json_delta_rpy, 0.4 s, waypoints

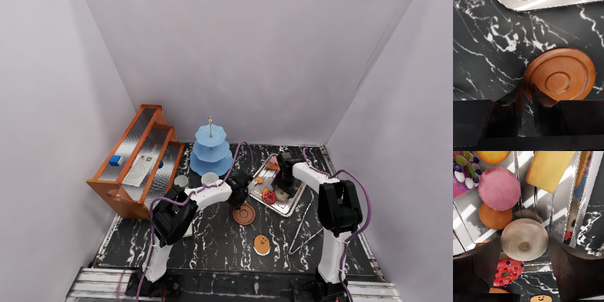R 405 -234 26, 22 -21 -95, -60 -80 4, 66. L 324 2 26, 30 -25 -92, -64 -77 0, 13. Camera -77 50 847, 68 1 -74, 4 -100 2

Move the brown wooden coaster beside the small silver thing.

{"right": {"position": {"x": -19.9, "y": -3.2, "z": 29.1}, "rotation": {"roll": -0.9, "pitch": 4.3, "yaw": 1.9}, "grip": 0.28}, "left": {"position": {"x": -10.8, "y": 10.9, "z": 20.2}, "rotation": {"roll": 2.1, "pitch": 2.3, "yaw": -1.0}, "grip": 0.00}}
